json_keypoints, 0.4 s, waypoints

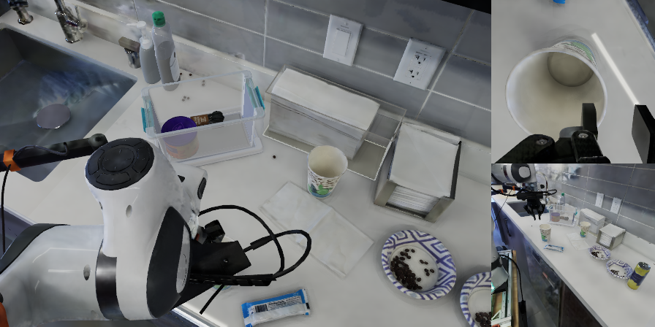R 270 273 181, 12 -2 -99, -94 31 -12, 28. Camera 156 31 851, 40 40 -83, 71 -71 0
{"arm": {"points": [255.6, 275.5, 300.1, 293.0, 265.7, 183.9, 247.5, 280.4, 178.0]}}

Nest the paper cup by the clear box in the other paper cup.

{"arm": {"points": [247.8, 286.9, 278.5, 289.7, 279.9, 163.7, 242.5, 287.9, 156.2]}}
